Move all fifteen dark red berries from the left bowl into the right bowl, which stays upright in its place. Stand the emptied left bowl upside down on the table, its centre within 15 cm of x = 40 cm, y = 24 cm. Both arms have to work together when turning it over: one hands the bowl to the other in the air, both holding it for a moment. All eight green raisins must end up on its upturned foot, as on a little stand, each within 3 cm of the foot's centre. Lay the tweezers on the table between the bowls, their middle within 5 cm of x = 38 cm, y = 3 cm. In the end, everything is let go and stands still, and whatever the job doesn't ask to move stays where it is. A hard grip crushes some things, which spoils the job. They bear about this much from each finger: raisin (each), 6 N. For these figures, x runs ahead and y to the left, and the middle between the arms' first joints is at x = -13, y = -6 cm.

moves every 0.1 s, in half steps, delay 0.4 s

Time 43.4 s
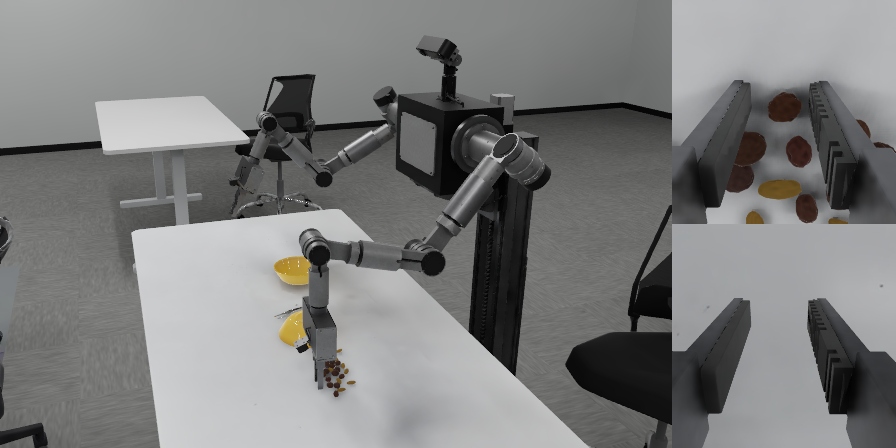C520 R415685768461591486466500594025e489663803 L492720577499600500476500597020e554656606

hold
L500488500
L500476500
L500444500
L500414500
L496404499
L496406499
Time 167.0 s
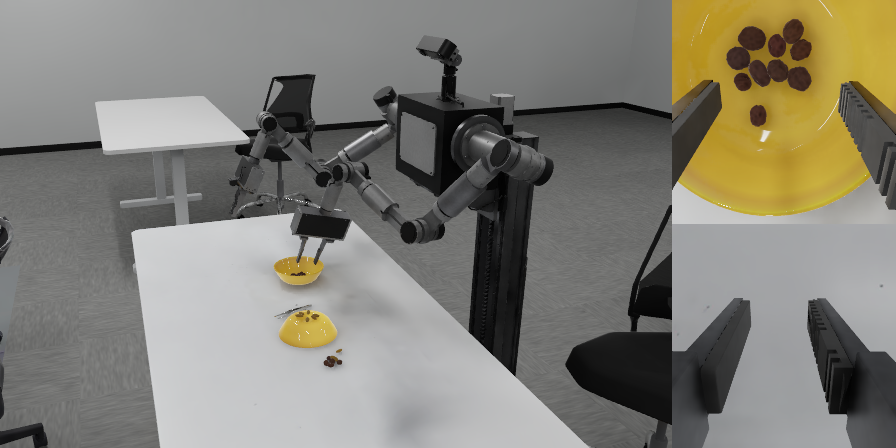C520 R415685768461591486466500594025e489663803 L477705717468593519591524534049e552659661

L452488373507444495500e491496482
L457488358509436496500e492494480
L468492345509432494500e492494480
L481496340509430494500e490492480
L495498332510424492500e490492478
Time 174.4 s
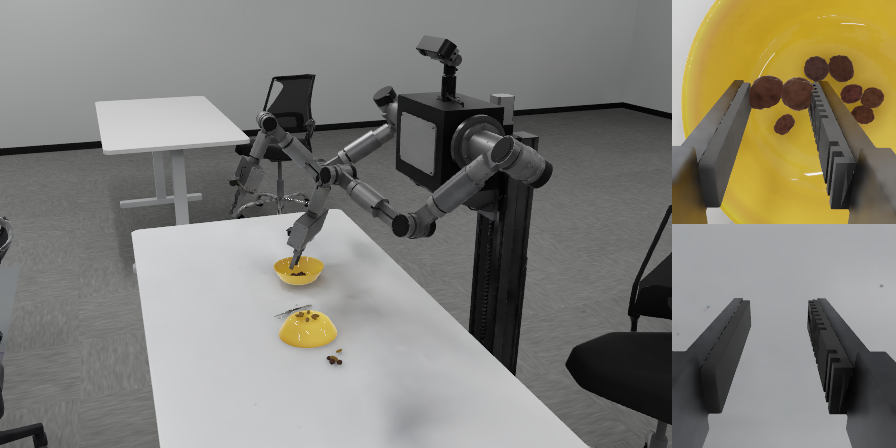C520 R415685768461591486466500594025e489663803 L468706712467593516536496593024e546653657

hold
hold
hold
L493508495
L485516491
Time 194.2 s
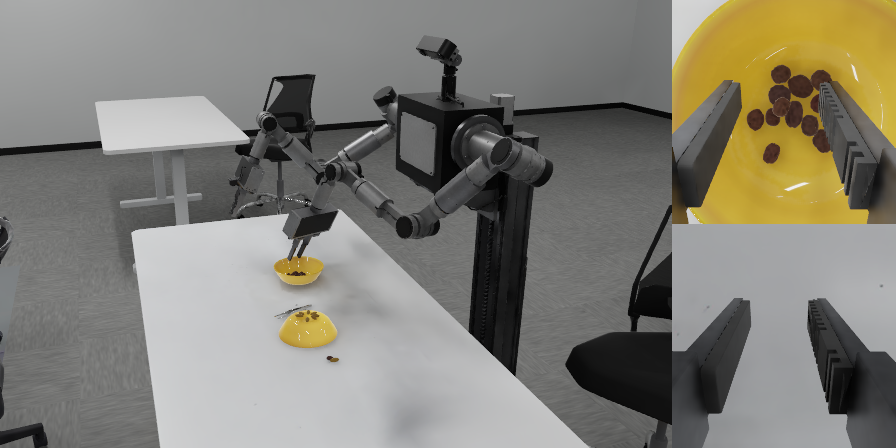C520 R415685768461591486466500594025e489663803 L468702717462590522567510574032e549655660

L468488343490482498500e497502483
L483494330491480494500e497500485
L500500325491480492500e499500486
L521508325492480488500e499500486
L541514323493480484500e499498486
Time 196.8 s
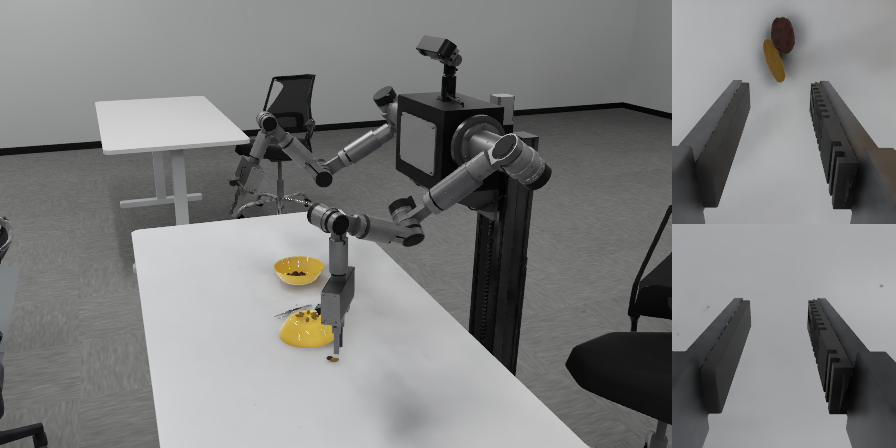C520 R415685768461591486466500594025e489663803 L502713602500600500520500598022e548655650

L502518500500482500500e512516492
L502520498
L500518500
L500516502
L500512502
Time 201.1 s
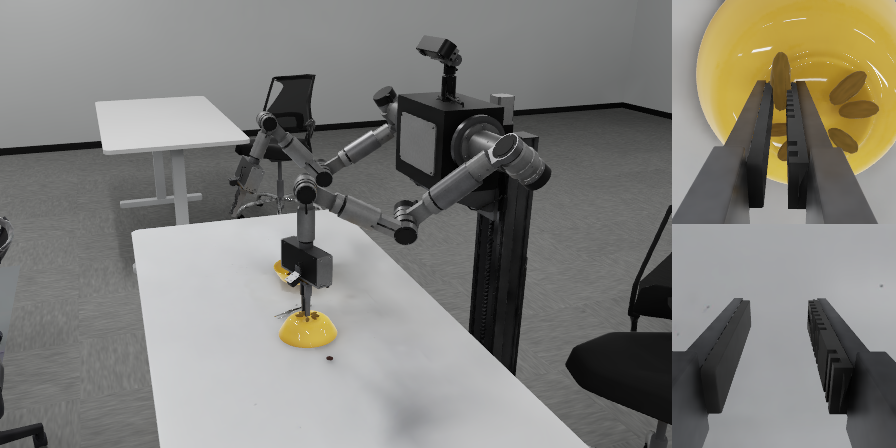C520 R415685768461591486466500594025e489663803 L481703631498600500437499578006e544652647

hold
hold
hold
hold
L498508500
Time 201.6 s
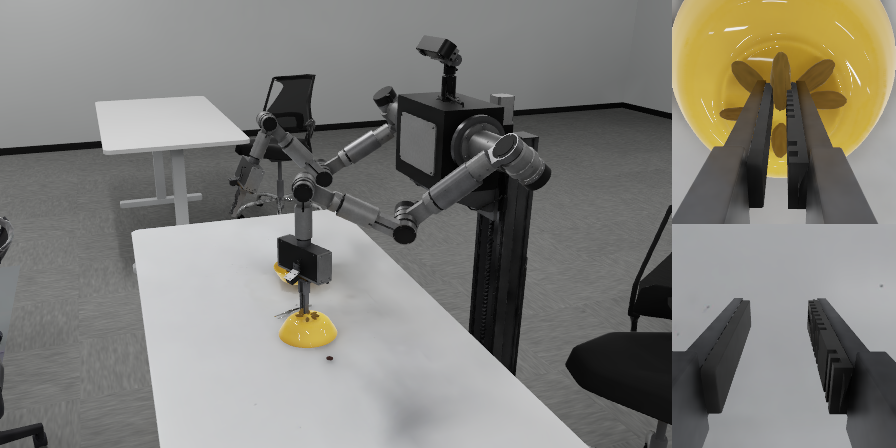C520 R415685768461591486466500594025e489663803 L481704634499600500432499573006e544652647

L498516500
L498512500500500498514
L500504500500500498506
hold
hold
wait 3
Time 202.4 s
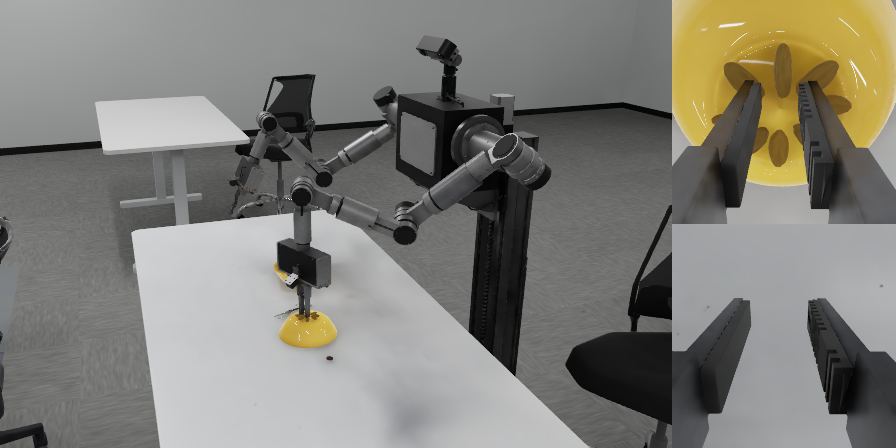C520 R415685768461591486466500594025e489663803 L481706635501600500432500574014e544652647

L500488500
L500476500
L498454500500500502523
L500440500500500502523
L498462500500500500514e490486488
L498490500e496496487
hold
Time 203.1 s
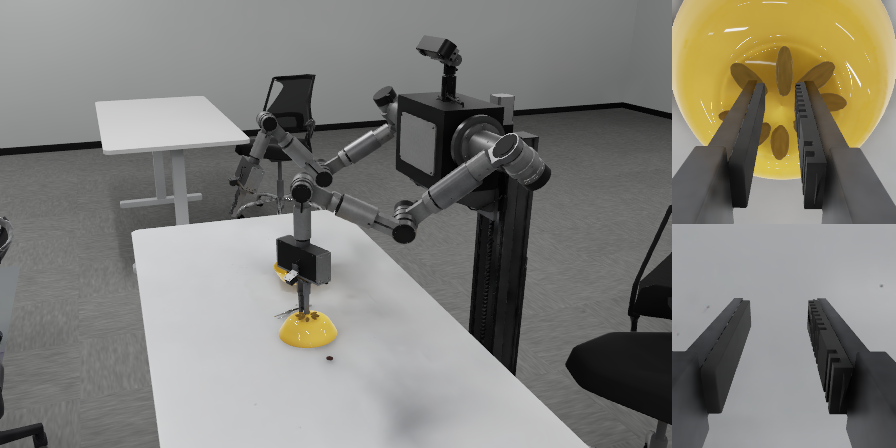C520 R415685768461591486466500594025e489663803 L480703634500600500432500573017e543651646

hold
hold
L502504490500504500500e502506490
L504514466500516502500e509520465
L510528437499530504500e518534434
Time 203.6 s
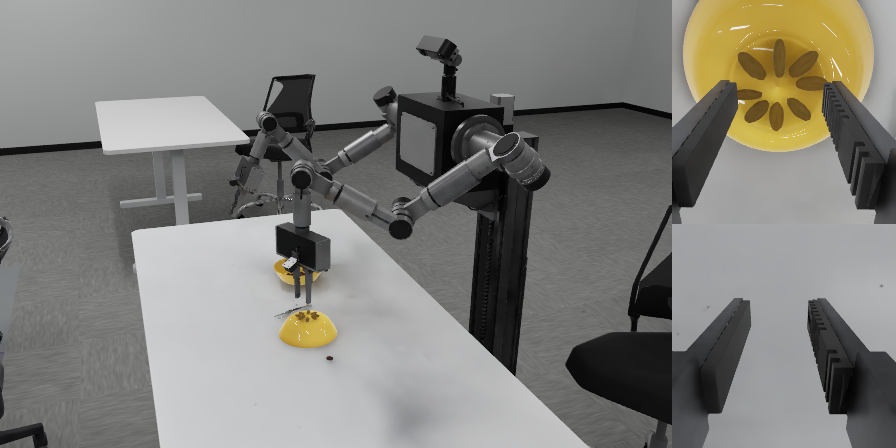C520 R415685768461591486466500594025e489663803 L480696634499600500432499573035e542649644

L520538416499542504500e531544408
L533542409499552504500e543546392
L547544411498560502500e553542388
L559544424496560497500e559534391
L562538438497556493500e556522405
L555530455499546494500e548512426
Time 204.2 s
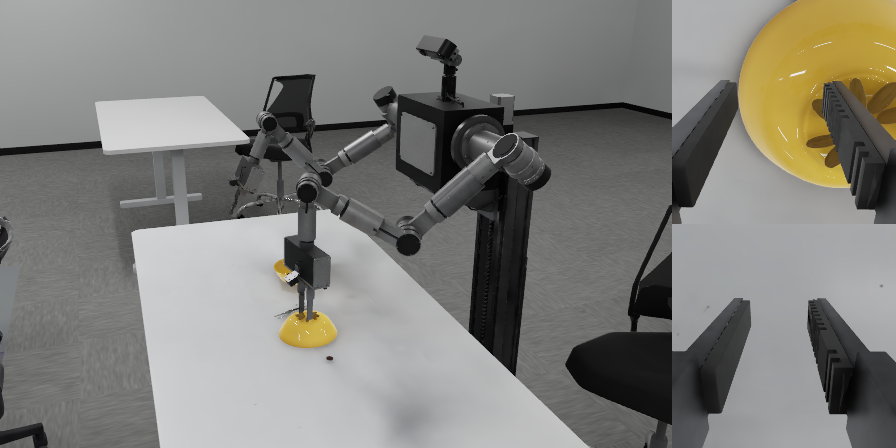C520 R415685768461591486466500594025e489663803 L483701621496600500454498589035e546655630

L537518474501526496500e531506455
L516508491500510498500e514502482
hold
hold
hold
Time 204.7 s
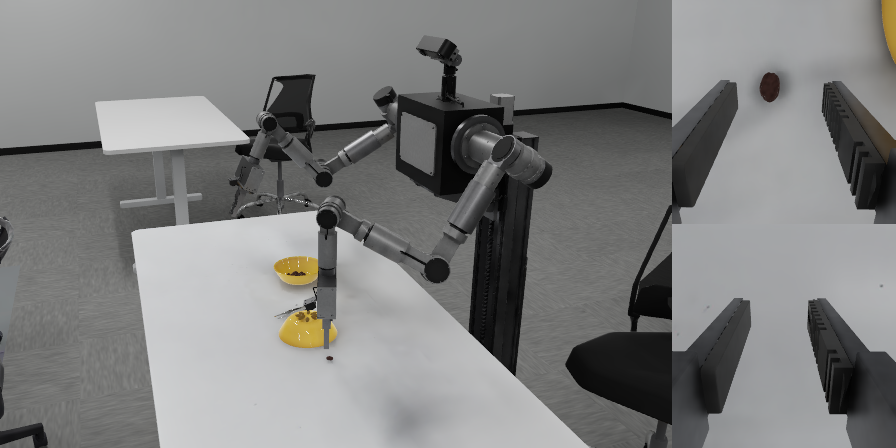C520 R415685768461591486466500594025e489663803 L496710604499600500501500600035e559662607

hold
L500512498500500500486
L500524498500500500486
L502528498500500500492
L502520498
L500516498
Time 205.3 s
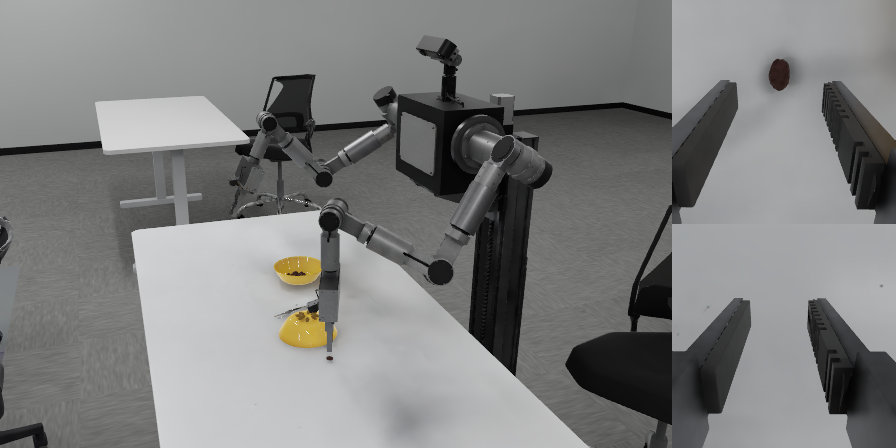C520 R415685768461591486466500594025e489663803 L497711604499600500504500600032e560662605

L500518500
L500518500
L500516500
L500512500
L500508498
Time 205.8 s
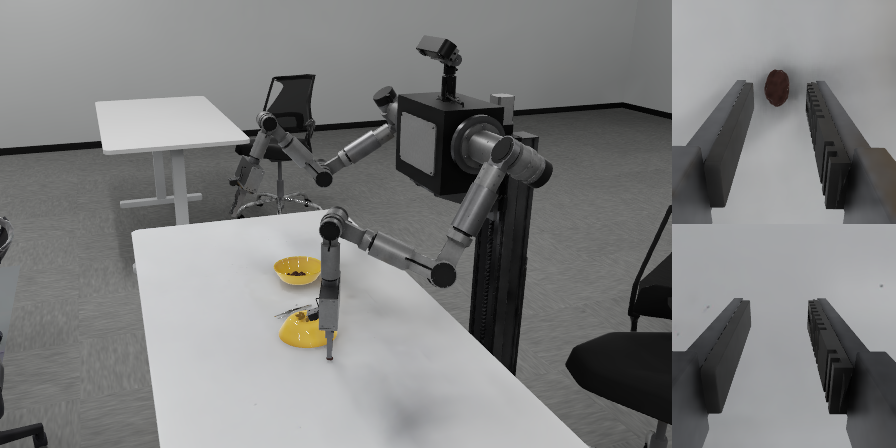C520 R415685768461591486466500594025e489663803 L497717604499600501504499600022e562664605

L500502498500500500486
L500500500500500500486
L500500500500500500493
hold
hold
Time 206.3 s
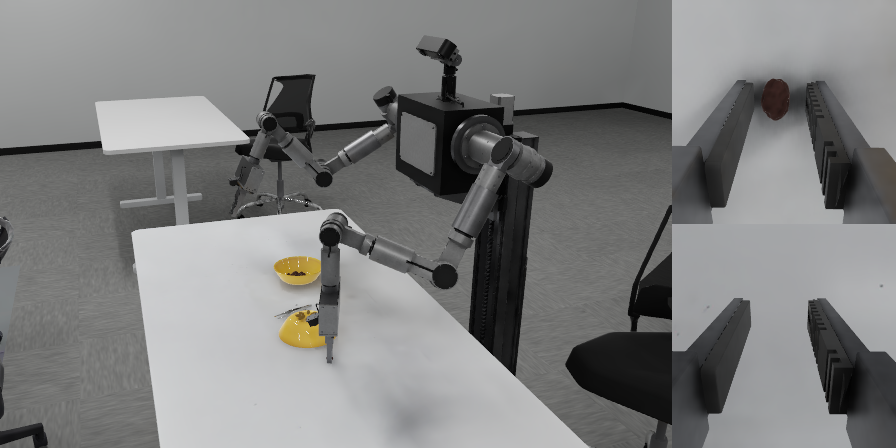C520 R415685768461591486466500594025e489663803 L497720604499600501504499600018e563665605

hold
L500488500
L500476500
L500442500
L500412500
L498400500
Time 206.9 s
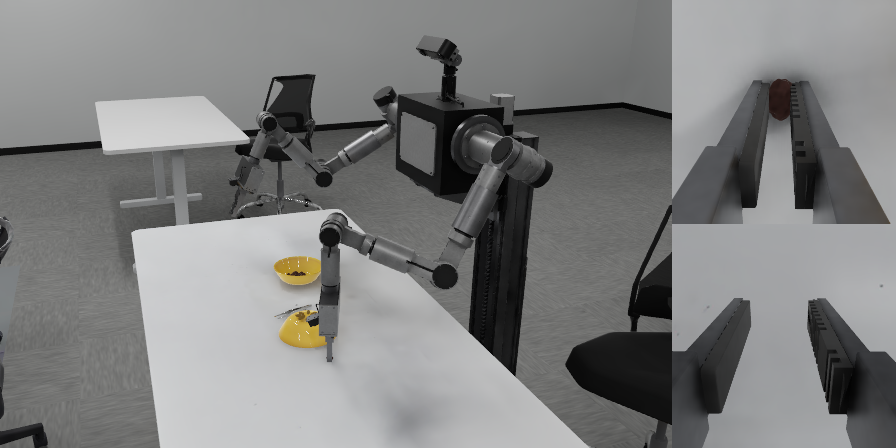C520 R415685768461591486466500594025e489663803 L497720604499600501504500600009e563665605

L498402500
L496400499
L498400500
L498442502
L498484502
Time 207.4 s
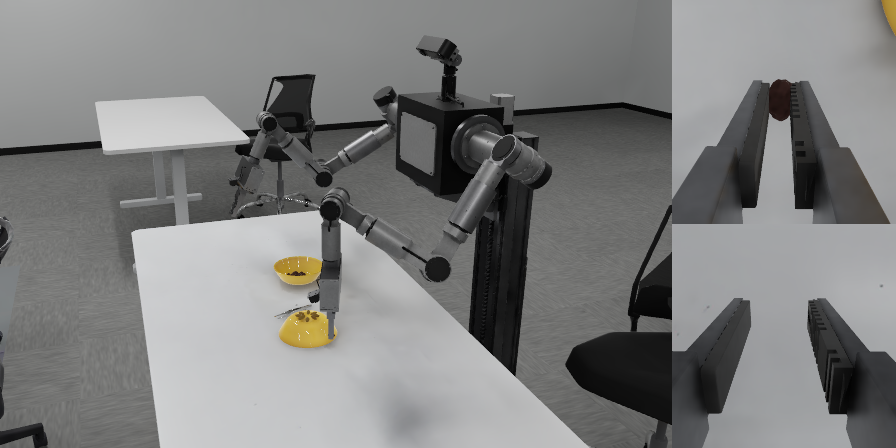C520 R415685768461591486466500594025e489663803 L498702603500600500504500600009e558659604

hold
hold
hold
L491508515500502500500e496502509
L471528558500510500500e490508533
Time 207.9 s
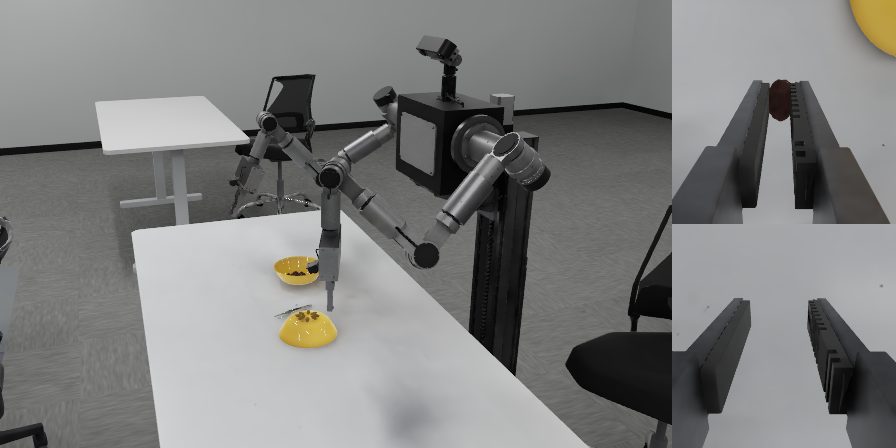C520 R415685768461591486466500594025e489663803 L497686603499600500504500600009e551652605

L446552614501522504500e482516562
L430568668502530509500e480520588
L428572710504536511500e478516608
L433566750505544517500e481512625
L443546770506546523500e488504632
L459522773507546528500e494494631
L474498760507544528500e500486620
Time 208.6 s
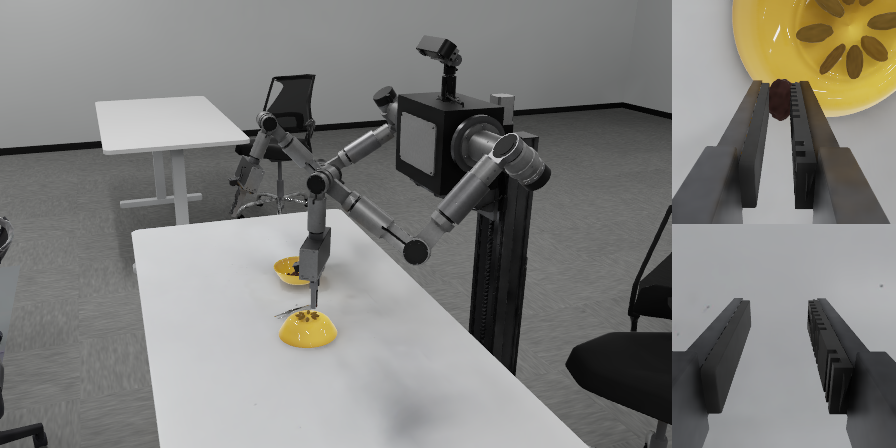C520 R415685768461591486466500594025e489663803 L485698632495600502522499598009e547654619

L486482725507538526500e503480602
L495474668508528524500e505484572
L501480602505516515500e504490542
L501492537501506504500e501494516
L499498506
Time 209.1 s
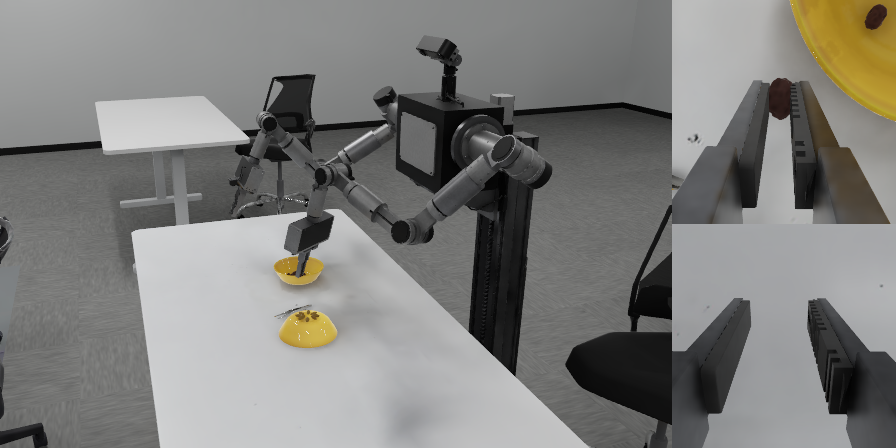C520 R415685768461591486466500594025e489663803 L473705700476596513558504581009e545654650

hold
hold
hold
L498512500
L498524500
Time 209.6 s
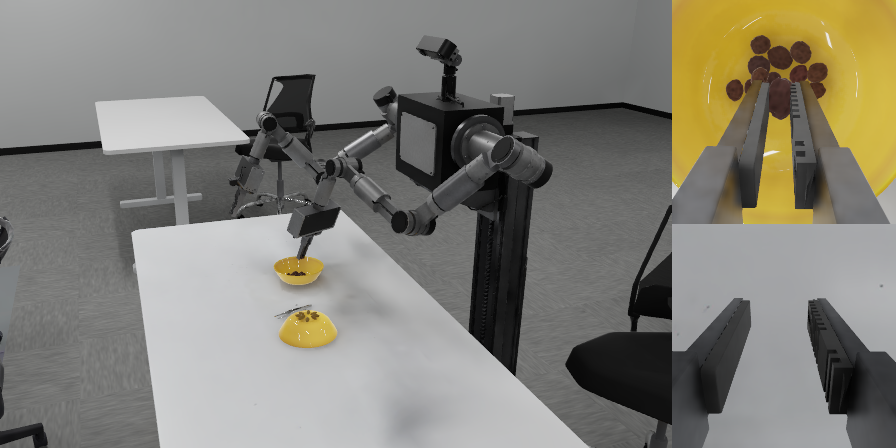C520 R415685768461591486466500594025e489663803 L473702719469593519566507575009e546652659

L498528498
L498524498
L496522499e514512513
L496522499e515514515
L500522500
L500520500
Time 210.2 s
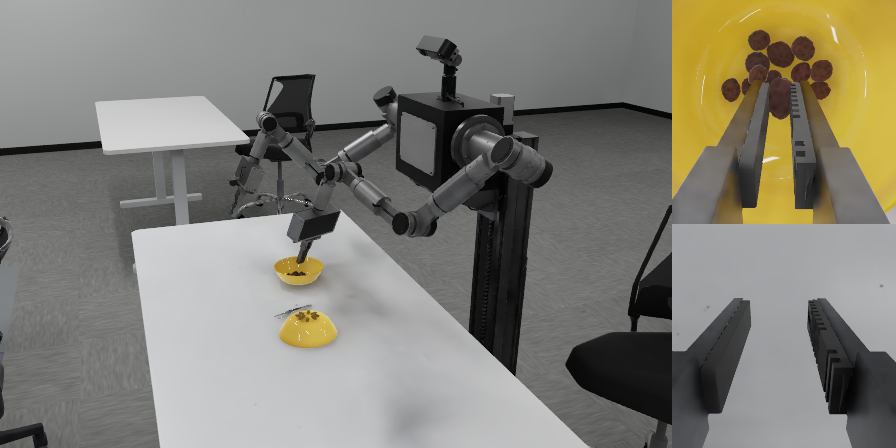C520 R415685768461591486466500594025e489663803 L473706719469593519566507575009e546653659

L498518500
L498512500
L500504500500500500507
L500500500500500500507e507504507
hold
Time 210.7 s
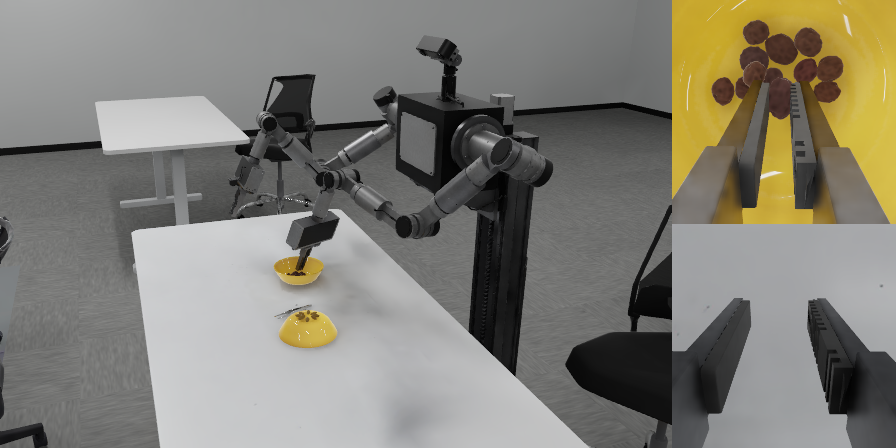C520 R415685768461591486466500594025e489663803 L472711719469593519566507575009e549655661

hold
hold
hold
L503490496
L503478493
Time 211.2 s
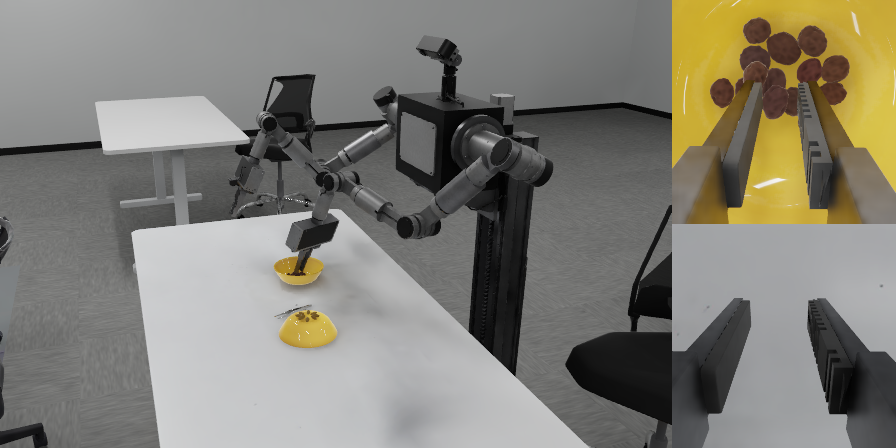C520 R415685768461591486466500594025e489663803 L472713718469593519566507575015e549656661

L503466493500500500524
L506462489500500500524
L503476494500500500515
L500494498
hold
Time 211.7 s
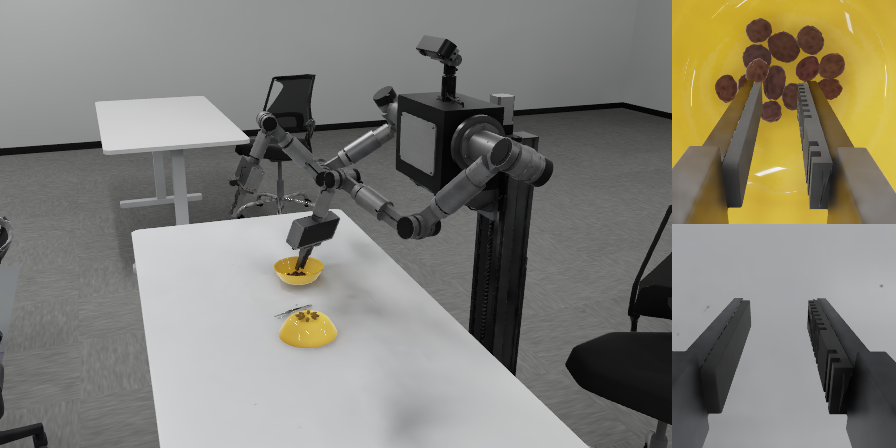C520 R415685768461591486466500594025e489663803 L473710718469593519566507575020e549656661

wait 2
L496494497502500502500e502504498
L486476485503498505500e504504499
L471452468504494509500e504504499
L459434446506490513500e504506499
L454420420507486516500e507508497
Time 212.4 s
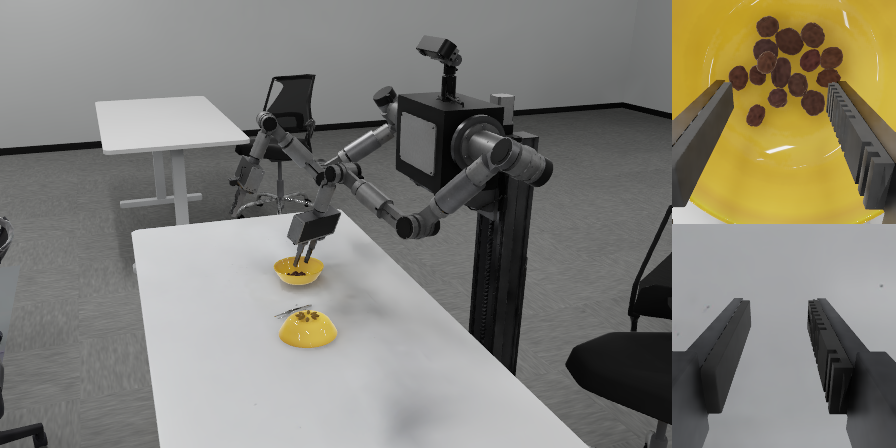C520 R415685768461591486466500594025e489663803 L473706717469593519566507575039e549656661

L456416388507480516500e509510498
L462416353507472516500e510510500
L480426321506464513500e512512500
L508442296504458511500e514512501
L538462283505452507500e514514501
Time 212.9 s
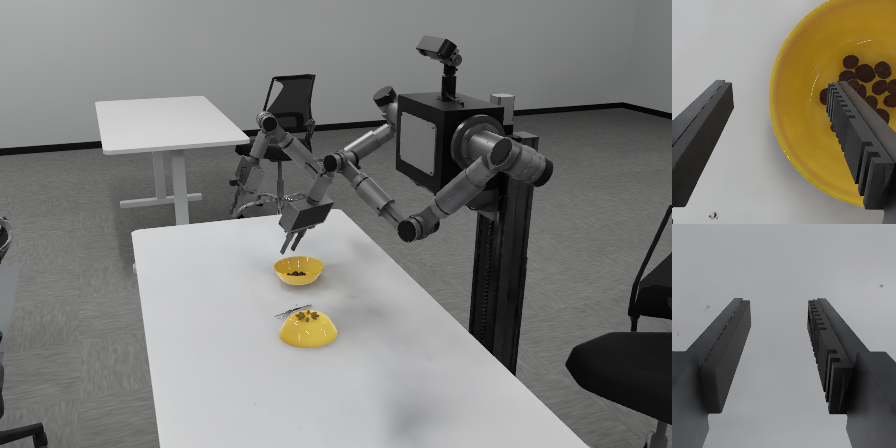C520 R415685768461591486466500594025e489663803 L463689702457588521558510581039e550657660

L574486280506448499500e514512501
L606506290505448495500e514510503
L634524316506448491500e516512503
L651536347508450487500e514510503
L654540382510454488500e511508504
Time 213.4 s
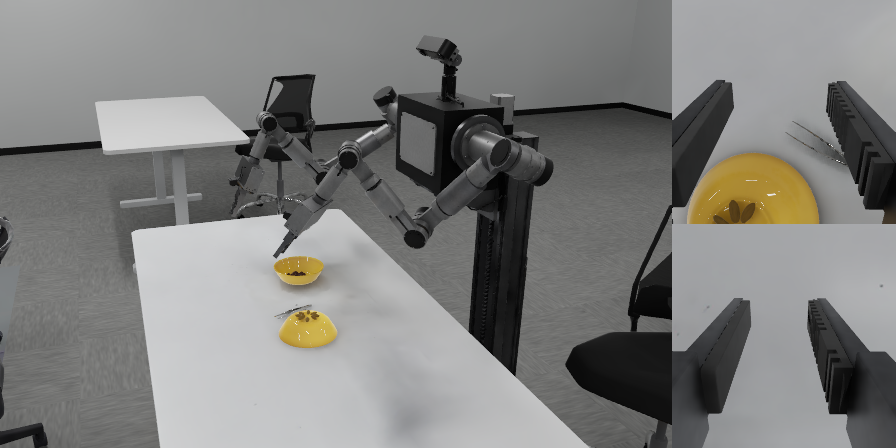C520 R415685768461591486466500594025e489663803 L465673650443582506524510597039e554660660

L646538415510458488500e511506504
L626534444510466490500e509506504
L593526469508476491500e507504503
L556514486505486495500e504502503
L521504496e502500502
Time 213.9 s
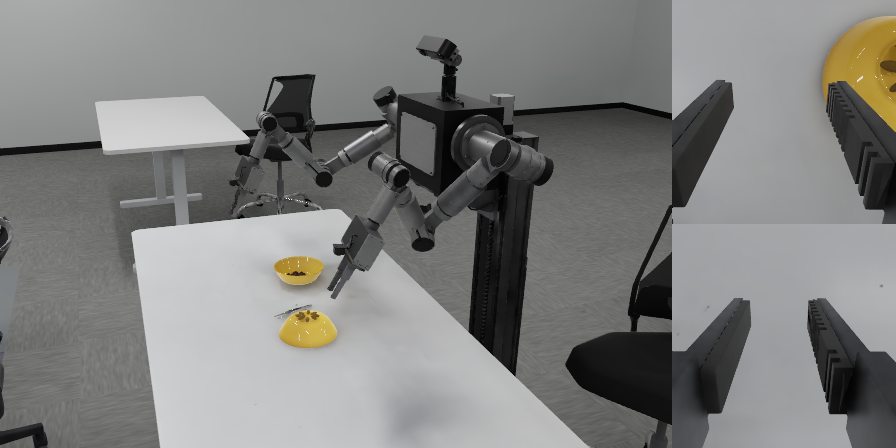C520 R415685768461591486466500594025e489663803 L502680608453587487480503598039e557663661

L504502499
hold
hold
hold
hold
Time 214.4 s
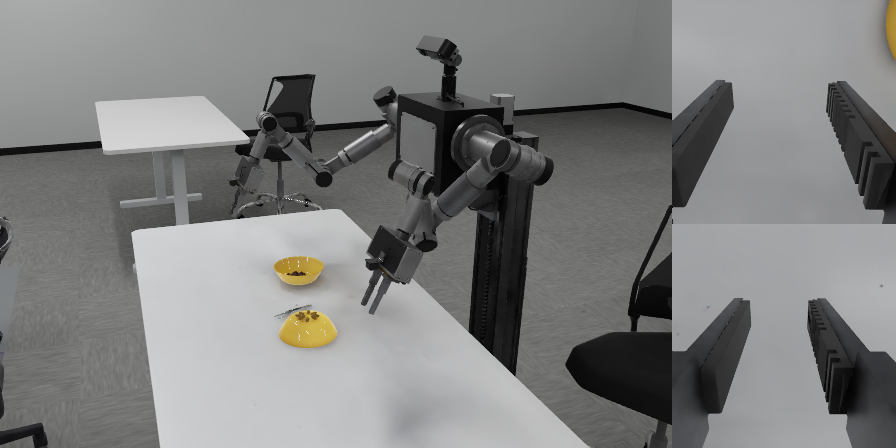C520 R415685768461591486466500594025e489663803 L519685602459590485465500594039e558664661

hold
hold
hold
hold
hold
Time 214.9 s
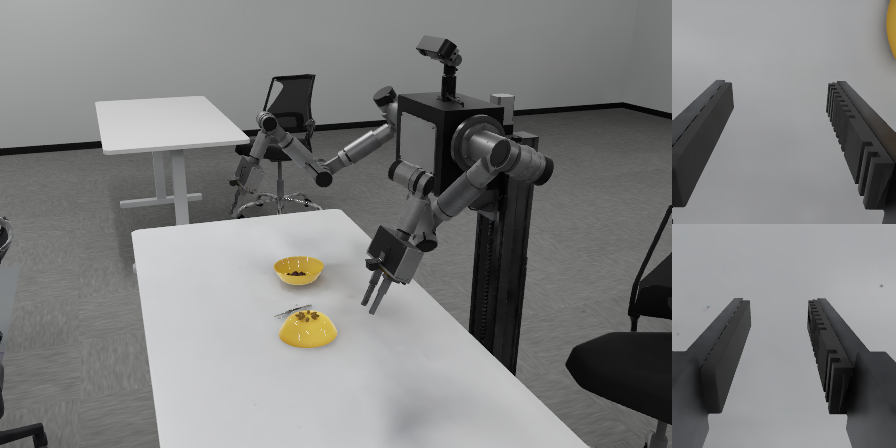C520 R415685768461591486466500594025e489663803 L519685602460590485465500594039e558664661

hold
hold
hold
hold
hold
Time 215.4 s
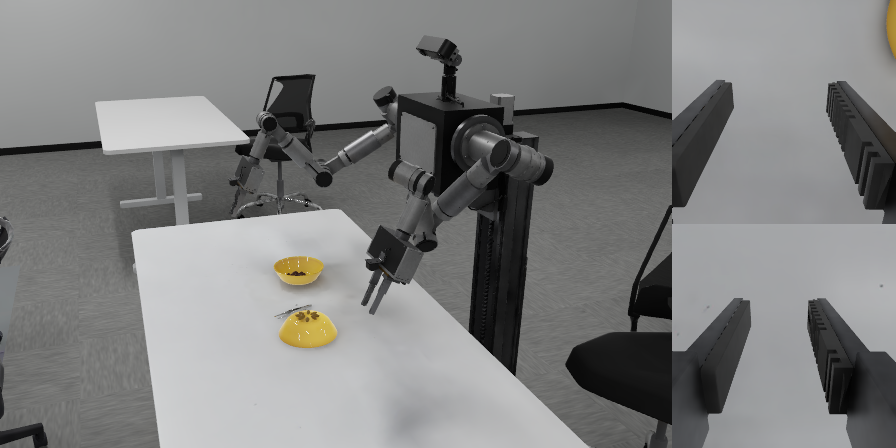C520 R415685768461591486466500594025e489663803 L519685602460590485465500594039e558664661

done
